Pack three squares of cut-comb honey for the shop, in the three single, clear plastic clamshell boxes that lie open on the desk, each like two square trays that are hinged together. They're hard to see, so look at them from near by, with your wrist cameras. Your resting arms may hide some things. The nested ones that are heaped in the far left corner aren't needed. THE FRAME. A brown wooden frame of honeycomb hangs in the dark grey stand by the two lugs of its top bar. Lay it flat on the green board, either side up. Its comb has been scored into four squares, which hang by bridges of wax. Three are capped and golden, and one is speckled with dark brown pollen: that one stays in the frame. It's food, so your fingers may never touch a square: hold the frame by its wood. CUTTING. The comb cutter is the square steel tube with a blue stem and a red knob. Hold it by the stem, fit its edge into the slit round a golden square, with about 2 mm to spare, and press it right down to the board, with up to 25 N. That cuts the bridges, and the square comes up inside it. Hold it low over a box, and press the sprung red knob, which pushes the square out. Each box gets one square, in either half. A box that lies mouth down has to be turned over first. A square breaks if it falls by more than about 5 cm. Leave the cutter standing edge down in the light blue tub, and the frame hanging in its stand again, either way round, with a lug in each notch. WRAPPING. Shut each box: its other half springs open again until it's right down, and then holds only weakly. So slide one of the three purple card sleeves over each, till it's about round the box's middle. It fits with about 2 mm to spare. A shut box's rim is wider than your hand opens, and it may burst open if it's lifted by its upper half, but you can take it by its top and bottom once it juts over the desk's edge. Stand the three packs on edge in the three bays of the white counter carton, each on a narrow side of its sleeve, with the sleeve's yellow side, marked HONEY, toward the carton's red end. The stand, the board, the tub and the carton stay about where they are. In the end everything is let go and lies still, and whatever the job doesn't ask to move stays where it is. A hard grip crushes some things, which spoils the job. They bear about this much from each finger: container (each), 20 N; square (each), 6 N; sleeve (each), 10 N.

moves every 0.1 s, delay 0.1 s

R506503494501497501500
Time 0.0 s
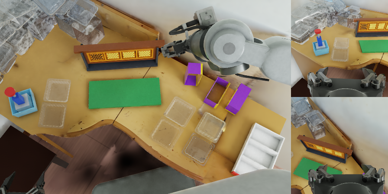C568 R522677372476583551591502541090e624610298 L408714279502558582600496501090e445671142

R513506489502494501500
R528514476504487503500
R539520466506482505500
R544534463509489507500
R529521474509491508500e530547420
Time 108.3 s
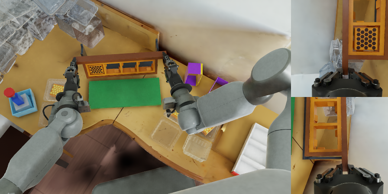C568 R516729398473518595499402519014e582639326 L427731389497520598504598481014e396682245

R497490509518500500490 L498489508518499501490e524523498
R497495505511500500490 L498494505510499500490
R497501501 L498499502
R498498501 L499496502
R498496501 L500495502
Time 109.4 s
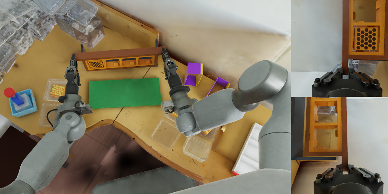C568 R515727400473500596500400499014e578649325 L426728391496501600503600499014e403689245

L501498501
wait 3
R500501503 L501499504
R500501507 L501499508
R499503513 L500501514
R498504517 L499502518
R498504518e499506498 L498503519
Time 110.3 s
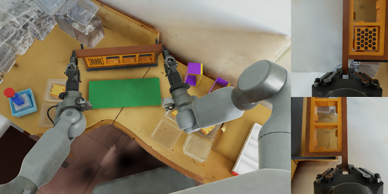C568 R515726405473499596500400499014e577650325 L426728397496501600503600499014e405689249

R498504518e500507498 L498503518
R500505516 L499505516
R499506513 L500506514
R498505508 L499504508
R498508503 L499507503
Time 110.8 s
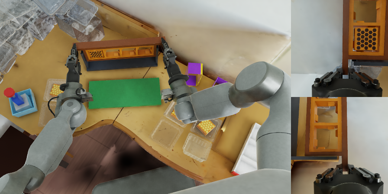C568 R515727413473499596499400498014e576651324 L426729404496501600503600499014e410689255

R499511500 L500510500
R499512498 L500511499
R499508498 L500508498
R499508498e503508496 L500508498
R500509499e503510496 L500508498
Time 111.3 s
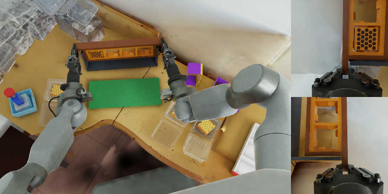C568 R514730413473498596500400498014e574654324 L425732405496500600503600500014e412689256

R502511498 L502510498
R501511498 L502511498
R501510498 L502510498
R501509498 L502509498
R501508498 L501508497
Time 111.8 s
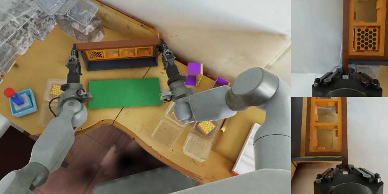C568 R514731413473497596500400497014e575656323 L425733405496499600503600501014e413690257

R501507498 L501508497
R501506498 L502507498
R501506498 L501506498
R501505499 L501506498
R500502499 L501504498
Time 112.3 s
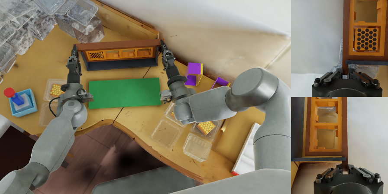C568 R514732413473498596500400498014e575657323 L425733405496500600503600500014e413690257

R500502499 L501504498
L501504499
hold
hold
hold
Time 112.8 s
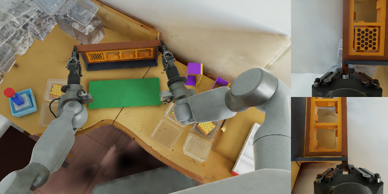C568 R514733413473499596500400499014e575657323 L425735404496501600503600499014e413690257

R500499501500500500527 L501499500501501501526
R500499501500500500527 L501499500501501501526
R500499501500500500522 L499499500500500501522
R501499501500500500506 L496499500500499500506
L497499500
L498499500
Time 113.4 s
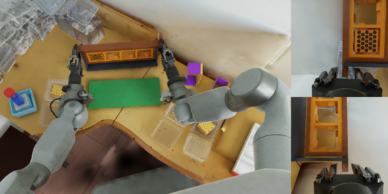C568 R514733413473499596500400499040e575657323 L426735404497500600503600500039e413690256

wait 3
R502500494 L499500494
R503500489 L499500488
R507500476 L501502474
R510500466 L503502464
R511499469496498499529 L502504458500501490512
R511496477492497498529e531477498 L500504456501502481512
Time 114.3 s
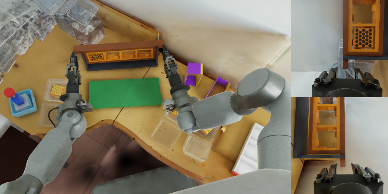C568 R517733403472500596499400500044e580653322 L425735393496500600505600500040e407691247

R512483499484493494519e537440502 L497506455501502475508
R513474516477489492505 L494507455500501471500
R520462520478489491500 L494507457500498470500
R523464512479489491500 L494506458500496471500e501509455
R531476494479489489500 L495506458499493471500e506510455
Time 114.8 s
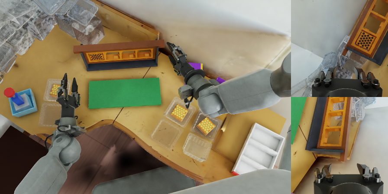C568 R521729402458540582482408535069e595623321 L422739371495500600551586503050e402693226

R539482484481490487500 L492507458498490472500
R544491472481491486500 L494507460498488473500
R547496464482491486500 L495509461498486473500
R547500461483491486500 L495512463499484474500
R548503462483491485500 L497515465500483475500
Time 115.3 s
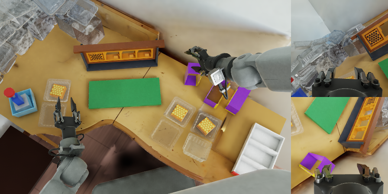C568 R544728385461579548450439561069e604593309 L418745348472510595586547520050e409698205

R547505462485491485500e506480484 L496519466500481477500e535516473
R547506463486491484500e508487486 L495522467500479478500e541517476
R546509462487493486500 L494525468501479478500
R546510462488493486500 L494524470501480479500
R548512460487492485500 L494521475500483483500
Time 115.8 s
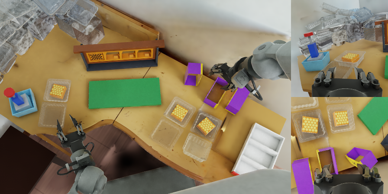C568 R568734363481596519427474563069e605585304 L417757331446526580584511553050e425705195

R546513459487491484500e505503497 L496516480500486486500
R537516468489493487500e513513498 L496510486500490491500
R523520477492496493500 L498506491501494495500
R513523488496498496500 L499503496501497497500
R505523495e512523504 L500502498
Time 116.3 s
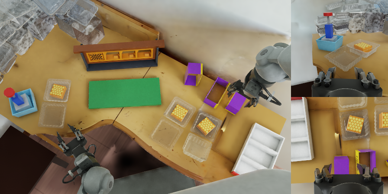C568 R584742349499600502418498557069e606586304 L416761326439533572576498565050e433707193

R500516500e517521499
R498512500 L501501498
R500506501 L501501498
R501502501e504504499
hold
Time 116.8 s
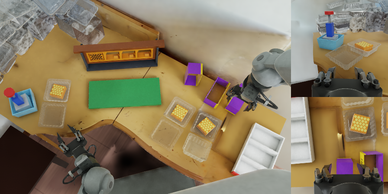C568 R585748348500600501418500557069e609593305 L416762325439534572575498566050e434707192

hold
hold
hold
hold
hold
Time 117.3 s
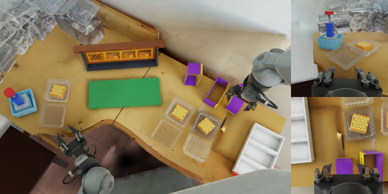C568 R585748349500600501418499557069e610593305 L416762325439534572575498566050e434707193

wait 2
L496504506
L491508511
L488509513
L489508513
L491507512
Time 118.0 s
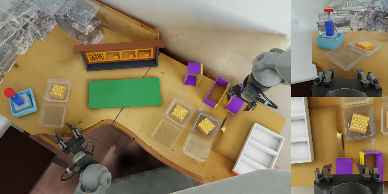C568 R585748349500600501418499557069e610594305 L413765329439534571575497566050e433708196

L491505511
L494503507
L498501503
L500487501
L501473500
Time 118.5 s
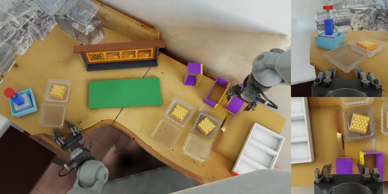C568 R585748349500600501418499557069e610594305 L411766332439534571575498566050e433708199

L501465504
L502466508
L502470515
L503473522
L505479528501501501500
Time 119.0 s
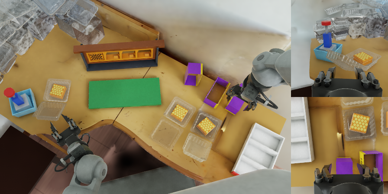C568 R585748349500600501418499557069e610594305 L411752335439534571575498566050e431708199

L507485532
L507493533500504501500
L507496534500506500500
L505500533499506500500
L505501533500507501500
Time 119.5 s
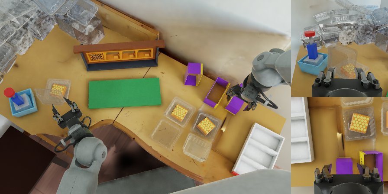C568 R585748349500600501418499557069e610594305 L413746351443534575579498562050e431709211

L506506533500507501500
L504509528499506500500
L502506519499504500500
L501508514
L502511513500502500500
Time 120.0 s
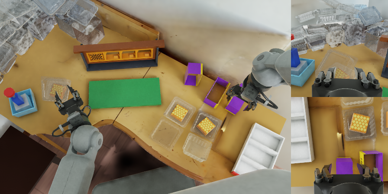C568 R585748349500600501418500557069e610594305 L415749364450534580584498554050e429709221

L501511512e493497513
L499508510500502501500e491496511
L499504507
L500505504
L501506503
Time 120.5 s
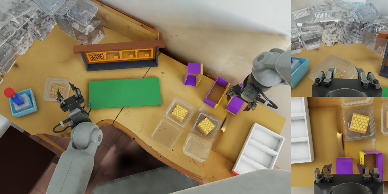C568 R585748349500600501418500557069e610594305 L415752368452533581585498552050e428708225

L501507503
L501508502
L501507502
L501505503e495497506
L502504502e494497505
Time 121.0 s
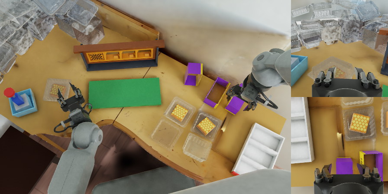C568 R585748349500600501418500557069e610594305 L415755370452533581585497552050e428708227

L501503501
L501503500
L501503500
L501503499
L501503499
L500503500
L500502500
L501502499
L501502499
L501498498
L502495497
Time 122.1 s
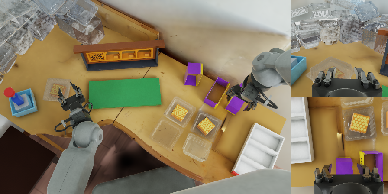C568 R585748349500600501418500557069e610594305 L415755370452533581586498552050e426707227

L503487494499501500539
L503479492499503500539
L497479493498512501528
L490485494496521501509
L481489492493523501500
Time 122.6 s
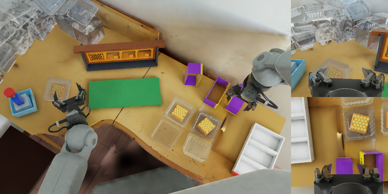C568 R585748349500600501418500557069e610594305 L416751366464538585592500539088e418704222

L483489492491523501500
L483487494489520499500
L482487495488518498500
L485487498490513498500
L486490499491509499500
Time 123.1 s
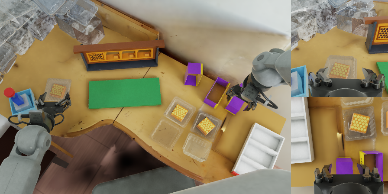C568 R585748349500600501418500557069e610594305 L407749360498557582600501502088e395688217

L494494499494507498500
L493493501497504499500
L496496501
L499496503e495494503
L501497503e496495503
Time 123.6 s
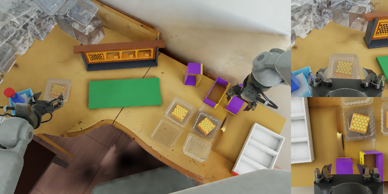C568 R585748349500600501418500557069e610594305 L404748359507565576600497493088e389682219

L499495503
L499495503
L499495504
L500496503
L500497502
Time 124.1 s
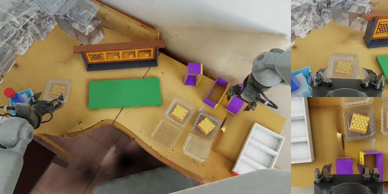C568 R585748349500600501418500557069e610594305 L404748359507565576600497493088e388681220

L500498501
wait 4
L500507508
L500513514501499501500
L501514512
L501514508
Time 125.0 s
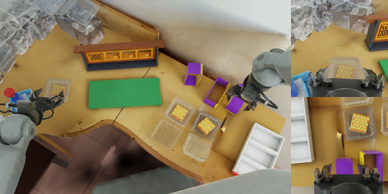C568 R585748349500600501418500557069e610594305 L404750363506563577600499494088e390683223

L499511508e500497512
L500511507e498496511
L499509504
L499507503
L502507503
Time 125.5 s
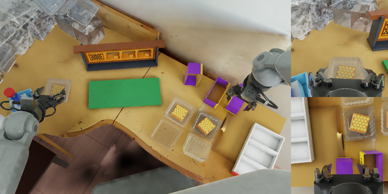C568 R585748349500600501418500557069e610594305 L404754367505563577600499494088e391683228

L502507503
L501507503
L501507503e498496506
L501506501e497495505
L500504499499500500495
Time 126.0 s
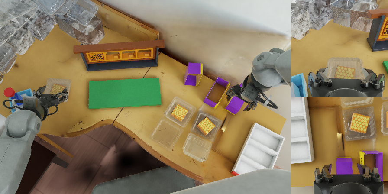C568 R585748349500600501418500557069e610594305 L405756369506563577600499494088e391683230

L499503499499500500495
L499502499500500500495
L500502499500500500495
L500502498499500500495
L500502498499500500495
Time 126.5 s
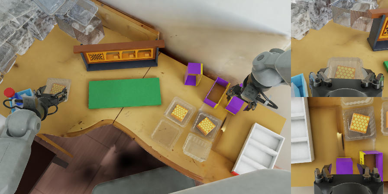C568 R585748349500600501418500557069e610594305 L404756369506563577600499494085e391682231

L500502499500500500508
hold
hold
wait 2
L500499496
L501498493
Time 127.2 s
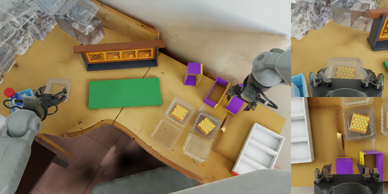C568 R585748349500600501418500557069e610594305 L404756369506563577600499494085e391682230

L501498481
L502499471
L503499465
L505499464
L505499463
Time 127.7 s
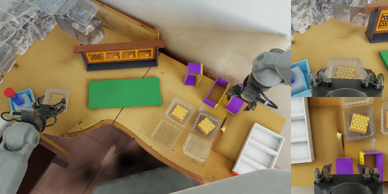C568 R585748349500600501418500557069e610594305 L404756356505563577600499494086e387679220

L505498462
L505498463
L505499463
L505499467
L504499470
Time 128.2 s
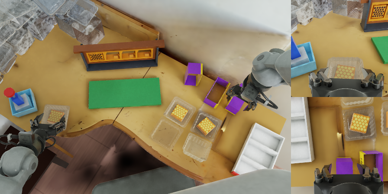C568 R585748349500600501418500557069e610594305 L406756337505563577600499494086e382672206

L504499477
L503499481
L503499488
L502499493e501499493
L501500497e502503495
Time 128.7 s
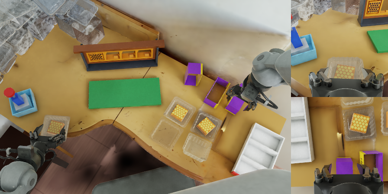C568 R585748349500600501418500557069e610594305 L407756327505563577600499494086e380666199

L501502499
hold
hold
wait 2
L500500500499499500514
hold
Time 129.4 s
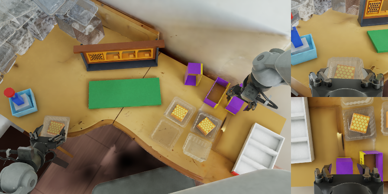C568 R585748349500600501418500557069e610594305 L407756327505563577600499494086e380666198

hold
hold
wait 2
L500495499
L500491497
L500484489501500499494
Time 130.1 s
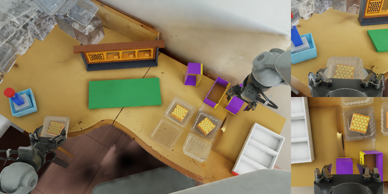C568 R585748349500600501418500557069e610594305 L408756326505564577600499495088e379663197

L499477485501500499494
L501483467502498492488
L505490453503496484488
L502505455501496479491
L501506472503495475500
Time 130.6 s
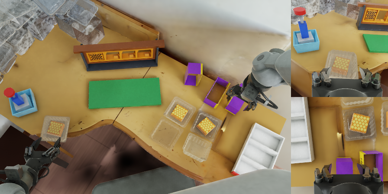C568 R585748349500600501418500557069e610594305 L409749311513559580598481499075e375649191

L493508485504493474500e505506489
L492511489504492474500e509519487
L490511494504491473500
L491511496504492473500
L489512500504492474500
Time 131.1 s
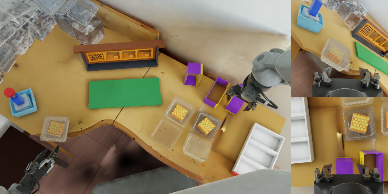C568 R585748349500600501418500557069e610594305 L410753304529540587575434505073e379654186

L489512502504492473500
L488511506504492473500
L487512508504491474500e530547500
L488512508504491474500e532545504
L488511507504492474500
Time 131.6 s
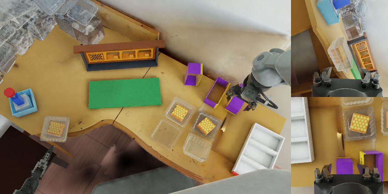C568 R585748349500600501418500557069e610594305 L409758306532516593531405506073e391675185

L489509507504493479500
L491508505503494484500
L495507502501497489500
L496504502501498493500
L496501503501499497500
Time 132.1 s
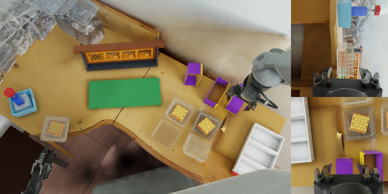C568 R585748349500600501418500557069e610594305 L406761308525501597500400501073e401688190

L499501502
L499499501
hold
hold
R499502500500500500495 L500499503500500500494
R499504500500500500495 L501499506500500500494
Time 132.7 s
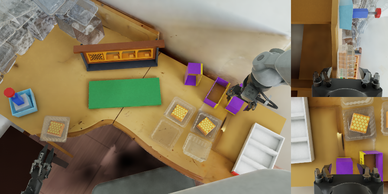C568 R585748349500600501418500557068e611594305 L406762308525500597498400501072e401689191

R500505499500500500495e508509497 L502499507500500500495
R500505500500500500495e511510495 L502499507
R499505500500500501495 L502499506
R499505500 L502499507
R499505499 L503500507
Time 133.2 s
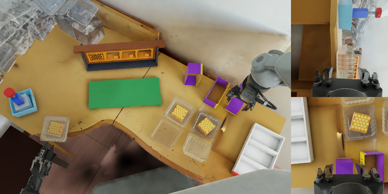C568 R585750349500600501418499557060e613597304 L406762311525500597498400501067e401690192

R499505499 L503500506
R500505500e505507498 L503500505
R500505500e506507498 L503500506
R499505500 L503500507
R500504499 L503500506
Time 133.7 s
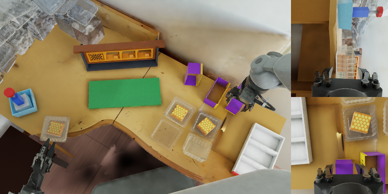C568 R584753349500600501418499557060e614599305 L407761314525500597498400501067e402691194

R500504500 L502500505
R499505500 L502501506
R500505500 L503501507
R500505500 L503501506
R499504501 L502501505500499500500
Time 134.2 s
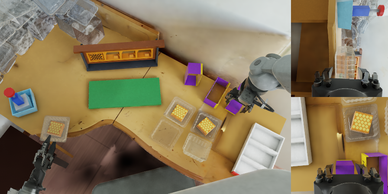C568 R585755348500600501418499557060e614601306 L408761317525500597498400500067e402692195

R499504500 L502500506
R499505500 L502499506
R500505500 L501498507
R500503501500500500495 L500499505500500500494
R500501501500500500495 L500500502500500500494
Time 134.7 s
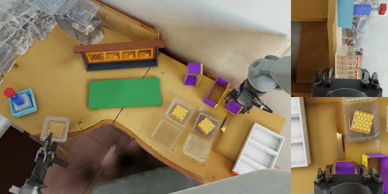C568 R585757348500600501418499557059e613602307 L408761319524500597498400501066e403693196

R499500501500500501495 L500500500500500500488
R499500500500500501495 L500500500500500500488
R499500500500500500495 L500500500500500500488
R499500500500500500495 L500500500500500500488
R499500500500500500495 L500500500500500500490
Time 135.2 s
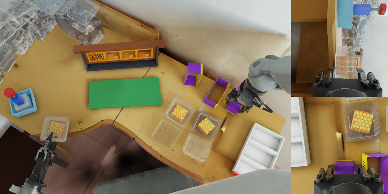C568 R585757349500600501418499557050e613602307 L408761320524500597498400501050e403693196

L500500500500500500492
L500500500500500500494
L500500500500500500494
L500500500500500500504
hold
